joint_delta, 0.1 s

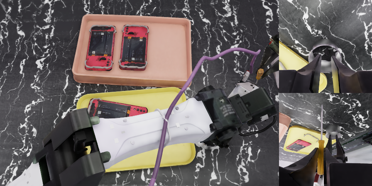R joints -9 114 107 -92 -9 46, 323 -301 158, -12 17 -98, -82 -57 1, 10. L joints -70 139 124 -51 -13 -27, 208 -196 48, 34 -30 -89, -65 -76 0, 20. Camera -6 -7 710, 44 0 -90, 1 -100 0

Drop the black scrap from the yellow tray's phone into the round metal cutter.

R500500500500500500490 L516473552420538574510
